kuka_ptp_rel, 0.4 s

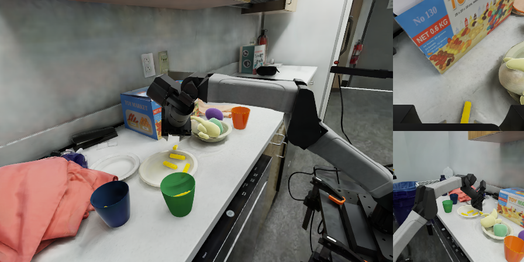R joints 6 145 151 -59 38 53, 596 -14 59, 53 -56 -64, -81 -56 -18, 41. Camera 288 473 374, 37 -81 -45, -92 -39 -5

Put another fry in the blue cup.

PTP_REL {A1 -1.80, A2 1.18, A3 -1.13, A4 3.10, A5 -0.56, A6 -0.91}
GRIP(40.5)
